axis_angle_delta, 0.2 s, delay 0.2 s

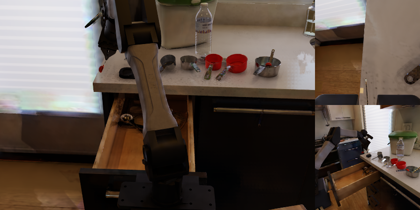R 573 230 60, 62 27 -74, 5 -95 -30, 0. Camera -543 -15 553, 85 5 -52, 6 -100 0

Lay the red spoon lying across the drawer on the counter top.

position: -0.5 -0.1 -3.2; rotation: -0.21 0.97 0.13 4.0; gripper: 3.2
